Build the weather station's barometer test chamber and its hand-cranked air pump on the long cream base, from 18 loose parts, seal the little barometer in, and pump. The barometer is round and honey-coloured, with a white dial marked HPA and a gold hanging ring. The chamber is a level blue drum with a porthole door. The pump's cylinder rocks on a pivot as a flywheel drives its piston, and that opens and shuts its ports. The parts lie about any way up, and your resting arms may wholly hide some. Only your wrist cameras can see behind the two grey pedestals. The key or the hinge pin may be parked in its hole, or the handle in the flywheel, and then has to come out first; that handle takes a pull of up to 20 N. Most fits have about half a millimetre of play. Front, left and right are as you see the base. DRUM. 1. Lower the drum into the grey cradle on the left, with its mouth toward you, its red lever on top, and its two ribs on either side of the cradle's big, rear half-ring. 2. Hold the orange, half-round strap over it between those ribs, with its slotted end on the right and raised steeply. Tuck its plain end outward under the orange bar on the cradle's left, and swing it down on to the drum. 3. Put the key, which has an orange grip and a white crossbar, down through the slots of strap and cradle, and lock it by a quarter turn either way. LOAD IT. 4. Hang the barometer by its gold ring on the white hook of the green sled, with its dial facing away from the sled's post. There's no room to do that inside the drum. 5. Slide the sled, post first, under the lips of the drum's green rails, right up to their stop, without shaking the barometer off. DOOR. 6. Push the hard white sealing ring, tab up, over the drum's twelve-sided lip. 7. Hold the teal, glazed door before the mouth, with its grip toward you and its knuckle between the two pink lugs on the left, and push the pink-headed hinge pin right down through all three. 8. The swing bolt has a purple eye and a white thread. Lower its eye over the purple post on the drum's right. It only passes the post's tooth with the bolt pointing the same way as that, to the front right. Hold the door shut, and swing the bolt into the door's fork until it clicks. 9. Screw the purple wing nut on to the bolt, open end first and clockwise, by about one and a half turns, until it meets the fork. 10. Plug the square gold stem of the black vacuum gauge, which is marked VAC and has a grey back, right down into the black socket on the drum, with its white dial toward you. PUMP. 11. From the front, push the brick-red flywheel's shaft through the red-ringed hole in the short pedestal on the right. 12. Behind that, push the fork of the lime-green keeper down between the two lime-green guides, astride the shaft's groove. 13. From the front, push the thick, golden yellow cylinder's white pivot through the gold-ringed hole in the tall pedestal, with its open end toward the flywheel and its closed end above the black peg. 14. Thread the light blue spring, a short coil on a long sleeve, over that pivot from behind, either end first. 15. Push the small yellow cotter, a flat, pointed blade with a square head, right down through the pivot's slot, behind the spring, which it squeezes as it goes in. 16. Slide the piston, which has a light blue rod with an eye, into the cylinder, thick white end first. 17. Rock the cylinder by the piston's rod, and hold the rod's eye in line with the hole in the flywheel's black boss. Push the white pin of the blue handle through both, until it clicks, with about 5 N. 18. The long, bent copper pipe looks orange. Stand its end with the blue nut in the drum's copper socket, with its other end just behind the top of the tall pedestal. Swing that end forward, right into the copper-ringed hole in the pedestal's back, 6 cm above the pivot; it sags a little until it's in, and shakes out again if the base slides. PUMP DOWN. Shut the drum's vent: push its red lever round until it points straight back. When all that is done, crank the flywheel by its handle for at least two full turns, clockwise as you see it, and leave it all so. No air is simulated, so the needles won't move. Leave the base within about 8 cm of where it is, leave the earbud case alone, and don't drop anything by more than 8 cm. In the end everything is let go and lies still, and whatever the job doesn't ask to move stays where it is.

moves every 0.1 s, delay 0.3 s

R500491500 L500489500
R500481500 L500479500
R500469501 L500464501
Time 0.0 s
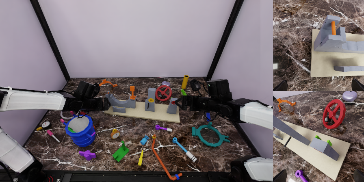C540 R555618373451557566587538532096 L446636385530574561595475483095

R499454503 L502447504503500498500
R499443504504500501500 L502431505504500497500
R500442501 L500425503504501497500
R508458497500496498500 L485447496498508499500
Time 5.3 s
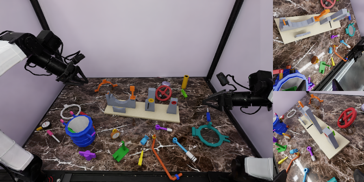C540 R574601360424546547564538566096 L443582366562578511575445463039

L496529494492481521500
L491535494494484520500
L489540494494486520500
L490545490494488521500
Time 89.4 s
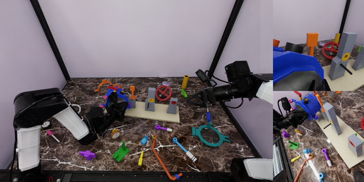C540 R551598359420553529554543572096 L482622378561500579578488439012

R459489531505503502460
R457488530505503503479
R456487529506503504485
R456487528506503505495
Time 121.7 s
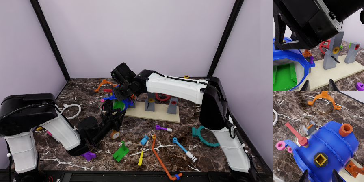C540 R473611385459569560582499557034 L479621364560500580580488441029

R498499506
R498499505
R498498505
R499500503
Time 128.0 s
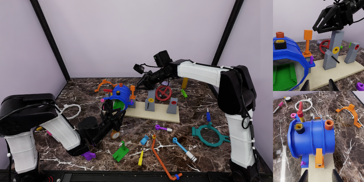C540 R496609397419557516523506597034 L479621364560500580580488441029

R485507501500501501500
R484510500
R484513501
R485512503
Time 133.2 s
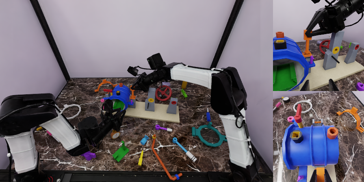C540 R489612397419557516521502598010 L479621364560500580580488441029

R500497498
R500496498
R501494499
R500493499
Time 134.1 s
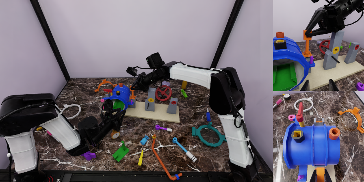C540 R488612397421559515519500598010 L479621364560500580580488441029

R499489498
R499489498
R499489498
R499489498
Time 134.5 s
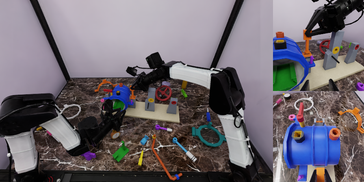C540 R488612397421559515519500598010 L479621364560500580580488441029

R499490498
R499491498
R499492498
R499492498
R499492498
R499492499
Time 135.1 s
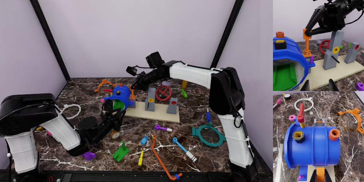C540 R488611397421559515519500598010 L479621364560500580580488441029

R499493499
R500493499
R499494499
R499494499
R499494498
R499495499
R499496499
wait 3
R501499499499500500492
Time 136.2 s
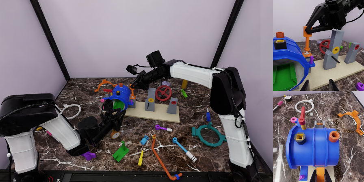C540 R488610397420558515518499598010 L479621364560500580580488441029

R501497498498500499492
R501492498
R500487498499500500492
R501487500
R501489501
R502493501
R501498501
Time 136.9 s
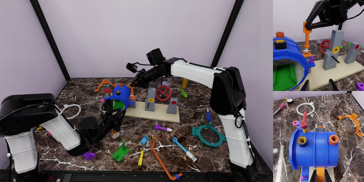C540 R488606396419557515518500598010 L479621364560500580580488441029

R502507501
R502509500499501497492
R502508501
R501508502
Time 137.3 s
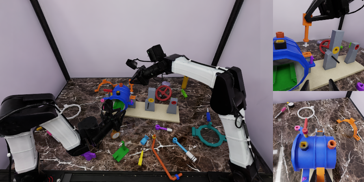C540 R488602396418556515518500598010 L479621364560500580580488441029

R502508502
R502507502
R501507502
R501506502
R501506502
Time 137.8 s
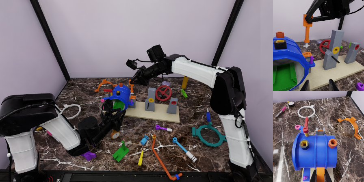C540 R488602396419556515518500598010 L479621364560500580580488441029

R501505502
R500505501
R500505501
R500504500
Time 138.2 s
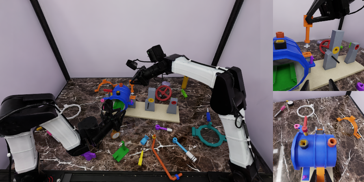C540 R488602397419557516519499598010 L479621364560500580580488441029

R500504500
R499504500
R499504500
R500504500
R500504500
R500503500
R499503500
R499504500
R500503500
R500503500
R500503500
R500502500
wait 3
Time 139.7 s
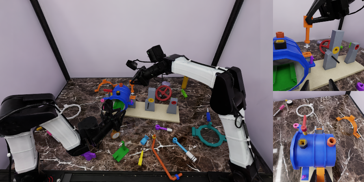C540 R488603397420557516519499598010 L479621364560500580580488441029

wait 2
R515485504498502500492 L504482503
R530470509497504500492 L508464506
R543455510496506501492 L508444510500499500500
R552439511497507503492 L507429513500498498500
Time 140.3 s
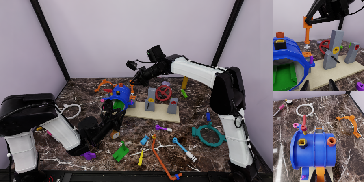C540 R488604397420558515519500598010 L479621364560501580580488441029

R556435502497506503492 L503439518497496501500
R557433491497505504492 L501457523492494506500
R539441484499502504492 L499484521491495508500
R536447481500502505492 L496496527489493509500
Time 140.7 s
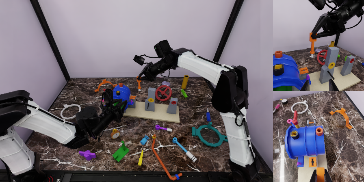C540 R502598403423561519528506596010 L482599366560494580579486440029

R534453481500502505492 L493501531488491508500
R538459482499502504492 L493494537488490507500
R544465481498503504492 L492492543488488505524
R549471481497505504492 L491501546487487505524
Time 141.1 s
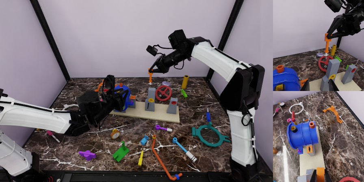C540 R516586402423560522533509594010 L483593374555506583583487446029

R547476479496505505492 L490511547485486507516
R544479475497505505492 L487518548484486507500
R542480474498504506492 L484518547485485506500
R540484473498504506492 L482516545486485505500
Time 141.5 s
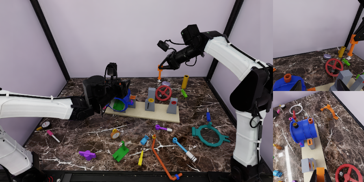C540 R530583400424561524540513591010 L483589385547513587588485455053

R540486473498505506492 L479518545486485505500
R538490471498505507492 L477519544486485504500
R536492470498505507492 L476519543487484504500
R533494469499505507492 L473521541488484503500
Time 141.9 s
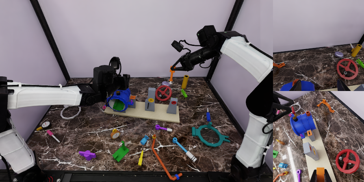C540 R544582395425560528547519587010 L480593399535526590594486468054

R531495469500506508492 L472522539488484503500
R529498468501505508492 L470522538488484503500
R527500468502506508492 L467522537488484503500
R524502469503506508492 L465521536489483503500
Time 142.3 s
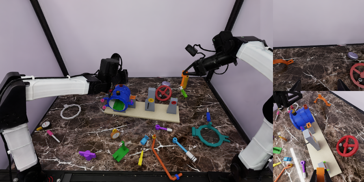C540 R557586385425559531554527580010 L475599413521538590598486483054

R522504469502506508492 L464523533489484503500
R519506469503506508492 L462523531489483503500
R517508469503506508492 L460525529489483503500
R515511469503506508492 L459524527490483503500
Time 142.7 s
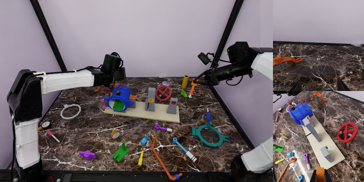C540 R566591376426557535560532574010 L469603423510546588599487495054

R512511470503506508492 L456525525490483503500
R510511472504505508492 L454526524490483503500
R507511475504505508492 L455525522490483503500
R503503484504502507492 L454526519491483503500
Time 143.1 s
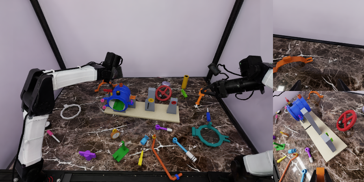C540 R572598366427554542565536567010 L460610432498554584599489509054

R499495493504500505492 L456525515491484504500
R497489499505498504492 L458524511492485504500
R496490500504498503492 L464518509493487503500
R496491499504498503492 L470516506495489503500
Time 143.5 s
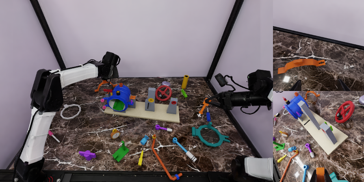C540 R575603360428551546567539563010 L450618439487561578597492522054

R497491499503498503492 L476514503497491502500
R497492499503499503492 L480514502498492502500
R498493499 L482513502498493502500
R499495499 L481514502498493503500
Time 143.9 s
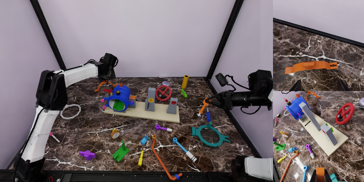C540 R574602360426549546566539564010 L444624441480565573595495530054

R500497500 L481515503498493503500
L480513503498493503500
L481512503499493502500
L482509502499494502500
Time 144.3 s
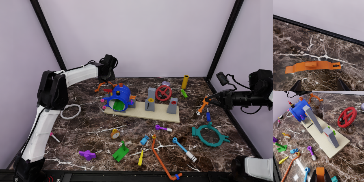C540 R574600359425547547565538566010 L443627442479566572595496532054

L483506502500494502500
L485505501500495502500
L486505501500495502500
L486505501500495502500
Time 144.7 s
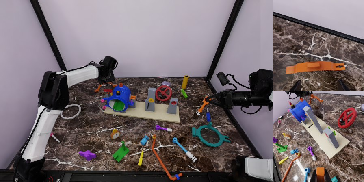C540 R574600359425547547565538566010 L441629442478567571594496533054

L486505501500495502500
L487505501500495502500
L490506500499497502500
L495506499
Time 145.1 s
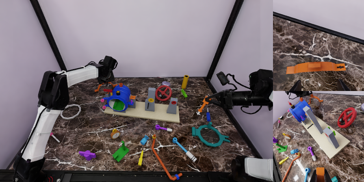C540 R574600359425547547565539565010 L440628442477566571594496534054

L499505498
L501503498
L501501498
L502501499
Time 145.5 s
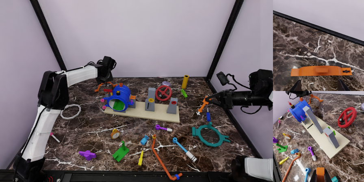C540 R574600360425547547565539565010 L437629443473566570593498537054

L502500499
hold
hold
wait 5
L501498501
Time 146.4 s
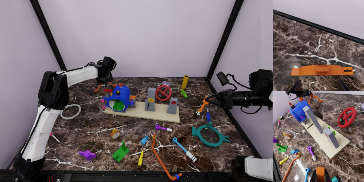C540 R574600360425547547565539565010 L437630442473567570593498537054

L501498501
L505501503
L509504504501502499500
L507505506
L503502507
L502499510503501498500
L501498513504501498500
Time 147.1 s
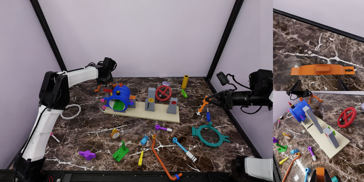C540 R574600360425547547565539565010 L437633442472568568593500537054

L501499516504502498500
L501499517504502498500
L500497518504502498500
L498495517504502498500
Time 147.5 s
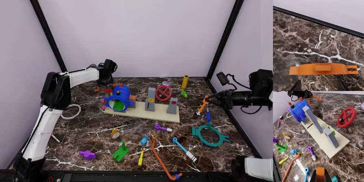C540 R574600360425547547565539565010 L438636443472568568593501537054

L497494517504501498500
L497493515504502498500
L498494515504502498500
L497495514503502498500
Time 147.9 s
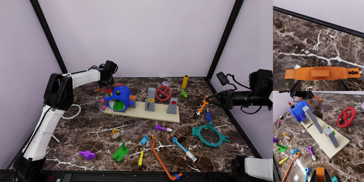C540 R574600360425547547565539565010 L437638445472568568593501537054

L498495513503502498500
L499494512503502497500
L500492510503502497500
L501492509503502497500
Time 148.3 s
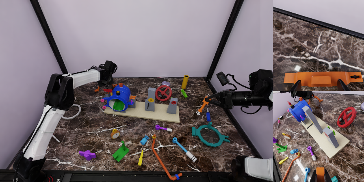C540 R574600360425547547565539565010 L436639447471567568593501538054

L501492509503502498500
L500492509503502498500
L500492508503501498500
L500494506502501498500
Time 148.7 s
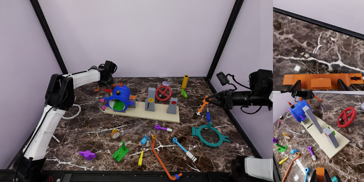C540 R574600360425547547565539565010 L436639447472567568593501537054

L501496503
L502498501
hold
hold
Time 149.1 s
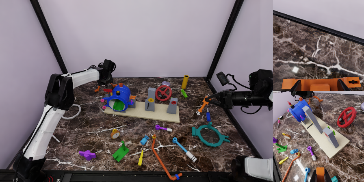C540 R574600360425547547565539565010 L436637449474566570593498536054

L501500499500500500460
L501500499500500500460
L501500499500500500460
L501500499500500500477
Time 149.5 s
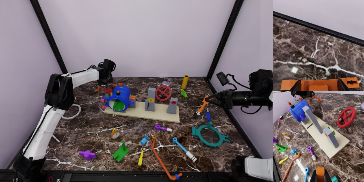C540 R574600360425547547565539565010 L436637450474566570593498536040

L500501499500500500478
L501501499500500500478
hold
hold
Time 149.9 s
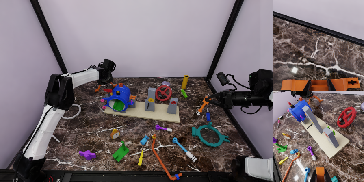C540 R574600360425547547565539565010 L436637450474566570593498536023

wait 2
L498491494
L496481490
L497465484500501498490
L498449478501502495490
L507432475503506489490
L515418475505509483490
L514433482505507484490
L517440479504509482490
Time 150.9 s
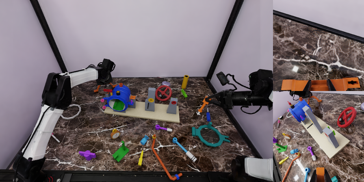C540 R574600360425547547565539565010 L436632446477568570594497534023

L519450474501510482490
L524453466499513480490
L526443463501514477490
L525441459503515476490
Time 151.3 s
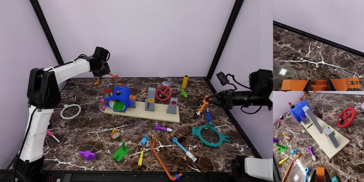C540 R574600360425547547565539565010 L440614442494566575595480525023

L526445457504516476490
L527456455504517476490
L529464457505518475490
L529472455505518475490
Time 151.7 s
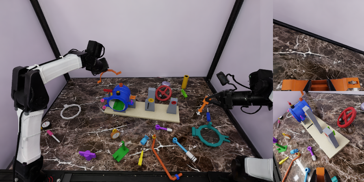C540 R574600360425547547565539565010 L446601432515565574592463514023

L528474456506518476490
L523473466506515480490
L521472470507513482490
L519473474507512484490
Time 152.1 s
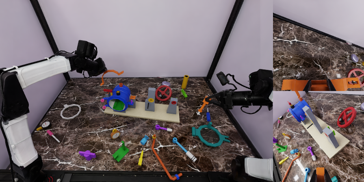C540 R574600360425547547565539565010 L451599418537561570584446502023

L516480473506511486490
L514481476505510487490
L512483482506508489490
L510486487505506491490
